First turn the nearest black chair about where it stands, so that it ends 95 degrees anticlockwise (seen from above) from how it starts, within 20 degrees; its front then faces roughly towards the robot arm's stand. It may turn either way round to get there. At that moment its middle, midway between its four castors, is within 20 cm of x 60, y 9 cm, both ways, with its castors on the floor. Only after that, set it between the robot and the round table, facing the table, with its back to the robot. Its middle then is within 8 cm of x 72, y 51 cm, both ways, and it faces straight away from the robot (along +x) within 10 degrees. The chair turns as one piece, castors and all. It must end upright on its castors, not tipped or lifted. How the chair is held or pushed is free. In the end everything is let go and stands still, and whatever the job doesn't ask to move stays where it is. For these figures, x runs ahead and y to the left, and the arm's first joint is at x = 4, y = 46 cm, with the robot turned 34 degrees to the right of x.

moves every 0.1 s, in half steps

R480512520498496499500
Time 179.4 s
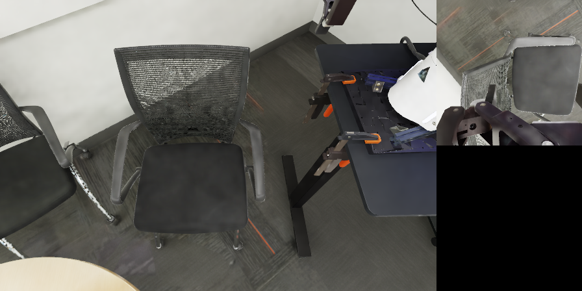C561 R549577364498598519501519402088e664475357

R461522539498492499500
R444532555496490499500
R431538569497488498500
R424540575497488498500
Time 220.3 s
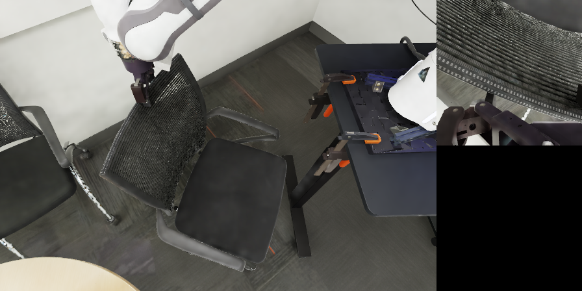C561 R450650377503600498496498400088e558536366

R491486548505540506500
R495488551504540505500
R499488552504540505500
R503490552505540504500
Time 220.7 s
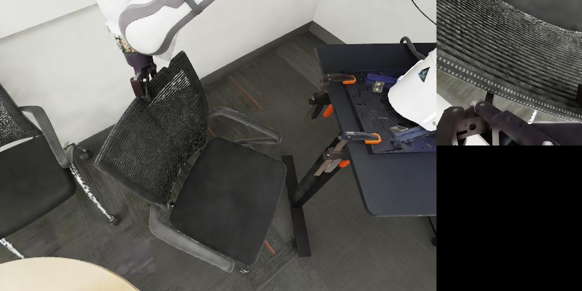C561 R450649382502600498487498401088e558535368

R509490552505540504500
R513490550505540504500
R519492549505540504500
R524492548505540504500
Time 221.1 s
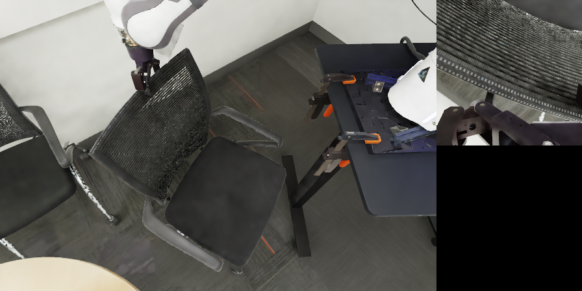C561 R451649386502600498479498402088e558535370

R528494546503540502500
R534494545503540502500
R538494543504540501500
R542496541504540501500
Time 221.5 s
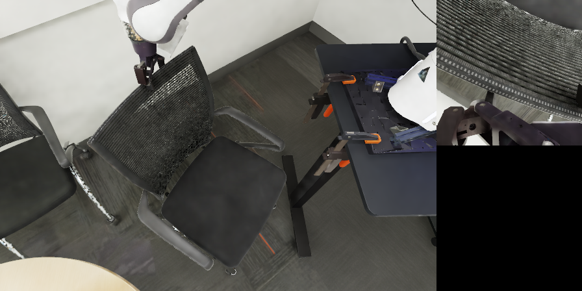C561 R453649391501600498471498404088e559532371

R500500500500500500500
R500500500500500500500
R488500489
R490502490
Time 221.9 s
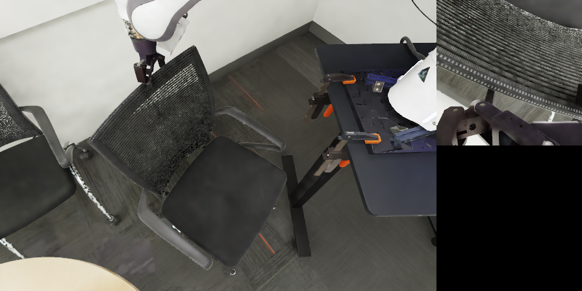C561 R453648392501600498470498405088e559531371

R492504491
R496510492
R499514494
R502516494
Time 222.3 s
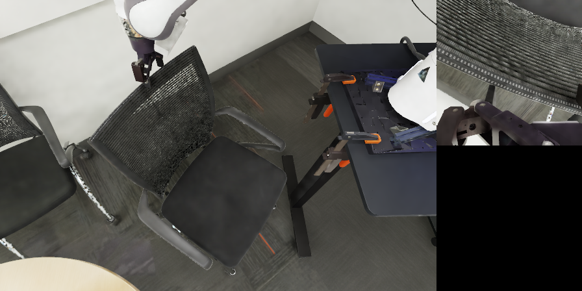C561 R452647391500600498470498405088e559532371

R502516494
R501514496
R500510500
R500504503
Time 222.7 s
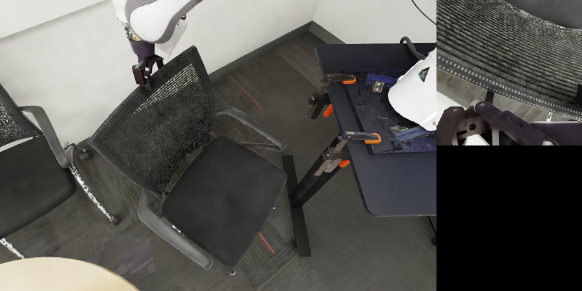C561 R452649390501600497470498404088e559533371

hold
hold
hold
hold
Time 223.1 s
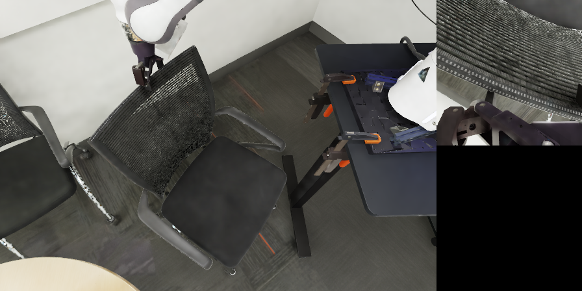C561 R452649390501600498471498404088e559533371

hold
hold
R503504502502488501500
R504508501502478501500
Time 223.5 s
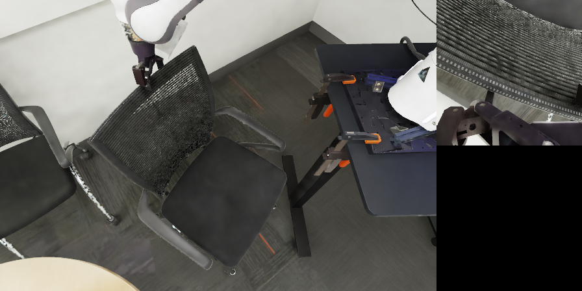C561 R453649390501600498472499404088e559533371

R507512498504466501500
R508514493503460502500
R506518492502472504500
R504522491500486503500
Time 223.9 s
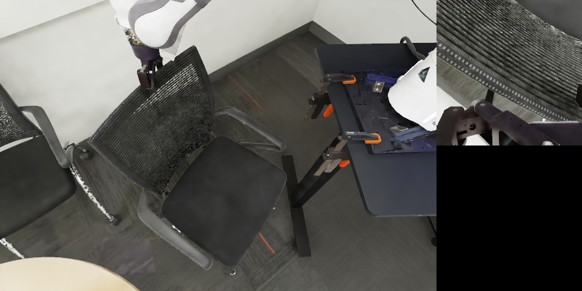C561 R453651390502600500484501401088e559534371

R505516494500504503500
R502510497500516503500
R501502498499528504500
R502498501499534504500
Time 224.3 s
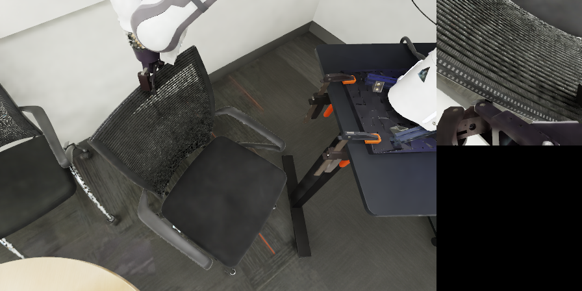C561 R454653390502600500480501402088e558534371

R504494505500530503500
R506492509500532503500
R509488514500534503500
R511484518500536503500
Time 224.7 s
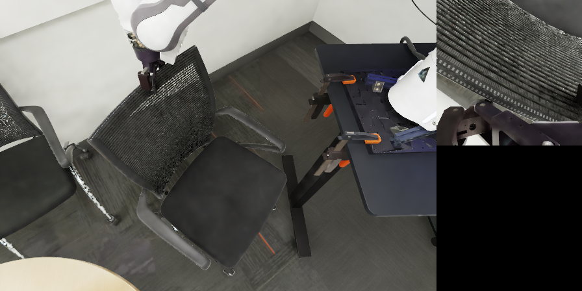C561 R454653391502600500478501403088e558534371

R516480522500538503500
R519478524500538503500
R524474525502538504500
R525472526502538504500
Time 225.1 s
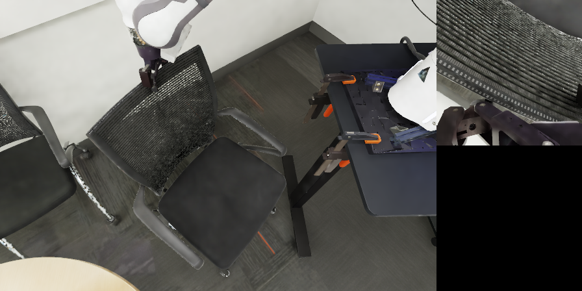C561 R456653393503600499471500404088e559533372

R530470527502536504500
R533470529502538504500
R536470532502538504500
R540470533502538504500
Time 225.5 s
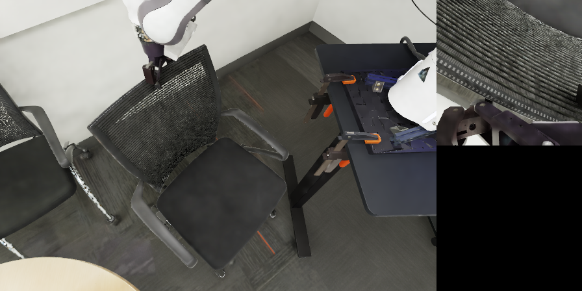C561 R459653396503600499464500407088e560530373

R544470531504540505500
R547470530504540505500
R551470528504540505500
R555472526502542504500
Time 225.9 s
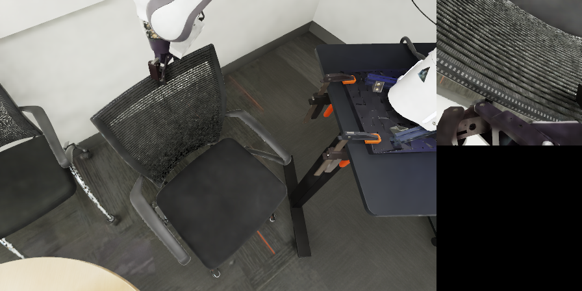C561 R464653399502600500457501410088e561526373

R559472521502542504500
R561472518502542504500
R500500500500500500500
R500500500
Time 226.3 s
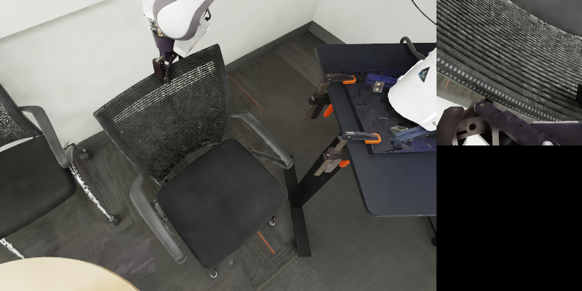C561 R467652401502600500453501412088e562523374

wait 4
R500496500500502503500
R501494498499504504500
R505494496500516503500
R508494496500528503500
R512492494500530503500
R517488490500532503500
R523484490500534503500
R530482487502534504500
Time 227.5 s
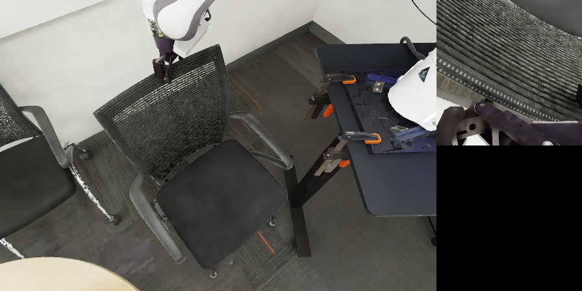C561 R467653400502600500452501412088e562523374

R534478488502536504500
R537474487502536504500
R540472487502536504500
R542468487502536504500
